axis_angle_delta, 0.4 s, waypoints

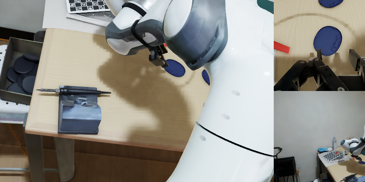R 555 -339 56, -25 -63 -74, -93 36 1, 51. Camera 39 193 867, 42 -40 -82, -34 -90 26

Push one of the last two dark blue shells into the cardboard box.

position: -2.0 -6.0 0.0; rotation: 0.52 -0.83 -0.19 0.5; gripper: 4.5
